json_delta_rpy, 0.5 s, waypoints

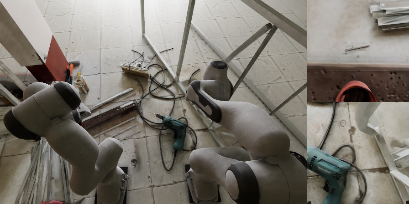R 323 -253 313, -3 2 -100, 0 -100 -2, 78. L 336 502 84, 0 0 -100, 45 -89 0, 23. Camera -186 38 1127, 54 -3 -84, -4 -100 1

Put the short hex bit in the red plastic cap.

{"left": {"position": {"x": -3.8, "y": 15.5, "z": 22.6}, "rotation": {"roll": 0.6, "pitch": -2.4, "yaw": -0.5}, "grip": 0.35}}
